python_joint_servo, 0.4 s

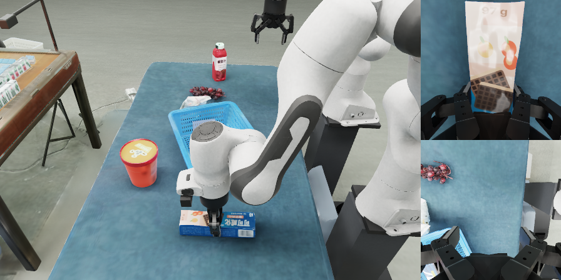R joints 1 -41 0 -154 1 113 45, 330 -244 309, 1 1 -100, -100 -2 -1, 85. L joints 18 22 -6 -133 7 151 -40, 486 352 27, -8 0 -100, 2 -100 0, 50. Camera 474 871 765, 5 -76 -64, -100 -7 1
right.servo_j([0.011, -0.722, 0.003, -2.686, 0.012, 1.972, 0.777])
right.gripper.move(0.085)
left.servo_j([0.323, 0.389, -0.112, -2.328, 0.127, 2.631, -0.705])
left.gripper.move(0.050)

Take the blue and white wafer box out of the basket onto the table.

left.servo_j([0.334, 0.381, -0.120, -2.339, 0.113, 2.642, -0.690])
left.gripper.move(0.085)
